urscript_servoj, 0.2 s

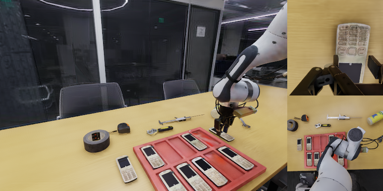R joints -28 26 2 -125 -1 153 -27, 502 -240 23, -1 1 -100, -3 100 1, 51. Camera 67 458 473, 86 -40 -31, -42 -91 0
servoj([-0.4917, 0.4558, 0.0356, -2.1865, -0.0234, 2.6658, -0.4741])
rq_move(100)

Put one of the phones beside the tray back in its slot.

servoj([-0.4779, 0.4795, 0.0229, -2.1678, -0.0323, 2.6784, -0.4466])
rq_move(16)
